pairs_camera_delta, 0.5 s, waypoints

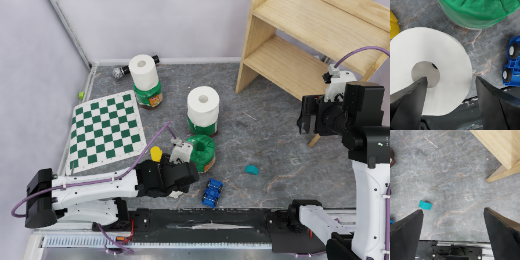R 331 -29 713, -2 -34 94, 100 -7 0, 77. L -58 158 879, 20 -14 97, 94 30 -15, 60. Camera 951, -3 -49 -87

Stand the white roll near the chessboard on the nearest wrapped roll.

R: position x=+0 y=+0 z=+0 rotation rx=-0.1 ry=-0.1 rz=+0.0 grip=-1 | L: position x=+13 y=+2 z=+17 rotation rx=-0.6 ry=+1.7 rz=+0.2 grip=-1
